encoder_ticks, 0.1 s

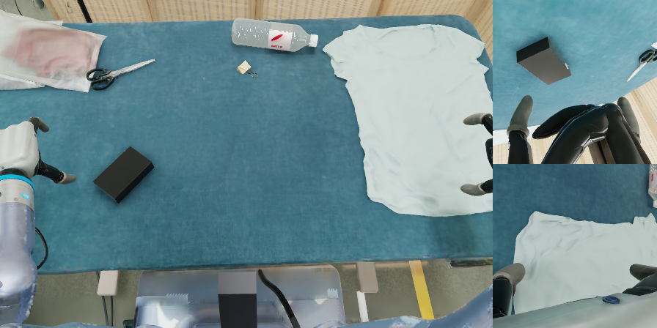R joints 4 -65 0 -97 -87 91 -9, 311 -396 194, 46 39 -80, 87 -3 49, 100, tips -6 72 141, -10 160 142, -27 84 109, -35 83 78, -49 86 64. L joints -16 -83 -18 -125 43 96 56, 349 341 143, 52 -45 -73, 81 53 25, 98, tips 30 66 140, 39 152 145, 49 71 98, 49 79 70, 60 81 55. Camera 10 0 734, 47 -2 -88, -2 -100 1
2091,1309,2050,947,1052,3081,1941,100,-6,72,141,-10,160,142,-27,84,109,-35,83,78,-49,86,64,1871,1101,1838,624,2532,3145,2680,98,30,66,140,39,152,145,49,71,98,49,79,70,60,81,55

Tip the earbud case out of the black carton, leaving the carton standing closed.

2091,1309,2050,947,1052,3081,1941,100,-5,72,141,-10,160,142,-27,84,109,-35,83,78,-49,86,64,1810,1002,1770,639,2426,3219,2758,98,30,66,140,39,152,145,49,71,98,49,79,70,60,81,55
